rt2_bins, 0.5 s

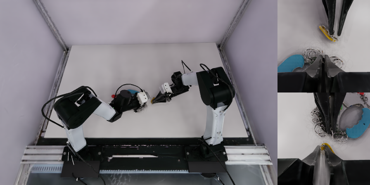R 288 -70 41, -29 93 -24, 92 34 20, 3. L 286 -10 32, 45 -80 -41, -89 -40 -20, 2. Camera -115 -1 853, 49 3 -87, 0 -100 -3

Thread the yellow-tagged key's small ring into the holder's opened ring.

0 133 127 128 104 115 130 255 128 129 127 129 128 127 255
